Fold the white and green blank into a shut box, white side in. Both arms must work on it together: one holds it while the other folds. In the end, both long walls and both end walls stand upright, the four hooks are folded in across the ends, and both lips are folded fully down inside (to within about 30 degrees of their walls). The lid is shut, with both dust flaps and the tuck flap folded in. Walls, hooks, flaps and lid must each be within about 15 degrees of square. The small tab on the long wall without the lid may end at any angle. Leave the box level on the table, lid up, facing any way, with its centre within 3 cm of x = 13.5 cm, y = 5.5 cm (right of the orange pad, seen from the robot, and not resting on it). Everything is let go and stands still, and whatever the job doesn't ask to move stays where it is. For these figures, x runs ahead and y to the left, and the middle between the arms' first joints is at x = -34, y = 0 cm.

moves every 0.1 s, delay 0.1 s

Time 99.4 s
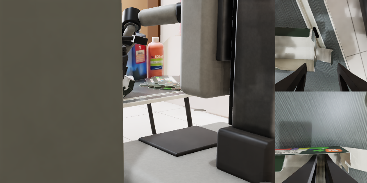C511 R475564575473596497477497597011e561486540 L487548540519597513527508404048e453452463

R502503499 L498503498
R502503499 L499502498
R502503499 L500502499
R502503499 L500502498
R502503498 L500502499
R502503498 L500501499
R502503499
R502503498
R502503499 L500511499502500501509
R502503499 L500521499504500501509
R502503499 L502526498502501500505
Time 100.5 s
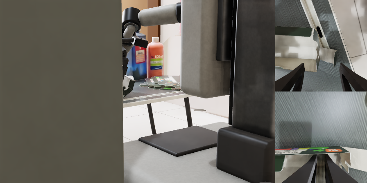C511 R475564575473596497477497597011e561486540 L486551540517597519527514405055e453454462

R502503499 L501523500
R502503499 L503515505
R502503499 L505511506
R502503499 L503506506
R502503498 L502502506
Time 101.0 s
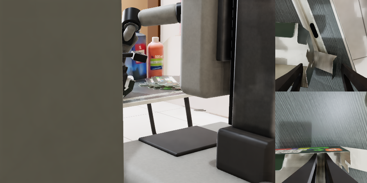C511 R475564575473596497477497597011e561486540 L485560539516597519527514405057e453460463

R502503499 L501496507499500499500
R502503499 L501492509
R502503499 L501491509498500498500
R502503499 L500491509
R502503498 L500490508498500499489
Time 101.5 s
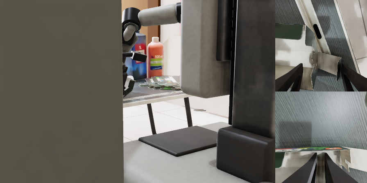C511 R475564575473596497477497597011e561486540 L485560541517597517527512405057e454460464

R502503499 L501490506499501499489
R502503499 L501491508499501498494
R502503499 L500493509498500498500
R502503499 L499494511
R502503499 L501493512498500498500
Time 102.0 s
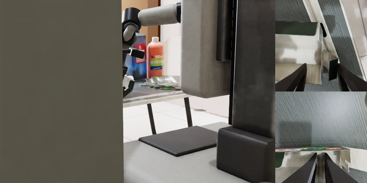C511 R475564575473596497477497597011e561486540 L484558543518597515527510404046e455460465

R502503499 L501494513498501498500
R502503499 L501495513498501498500
R502502499 L502496508
R502503499 L503496505
R502503499 L504490500
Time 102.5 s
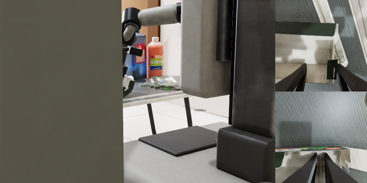C511 R475564574473596497477497597011e561486540 L483557547519597512528507404046e456460468

R502503499 L504484497498500498500
R502502499 L504479496496500498500
R502503499 L499481494494499499500
R502503499 L500485493496500499500
R502503499 L502490493
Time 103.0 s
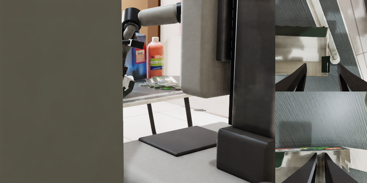C511 R475564574473596497477497597011e561486540 L485551545521597508527502404046e455456468

R502502499 L501494493
R502502499 L500497495
R502503499 L500499498499499500469
R502503499 L501500498500500500469
R502503499 L501501499500500499482
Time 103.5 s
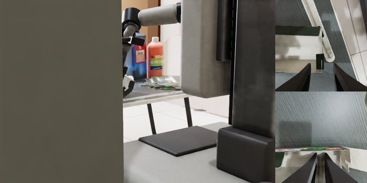C511 R475564574473596497477497597011e561486540 L485549543522597507527501404024e454454466

R502502499 L501503500
R502503499 L500504501
R502502499 L501504501
R502502499 L502501501
R502502499 L502500502
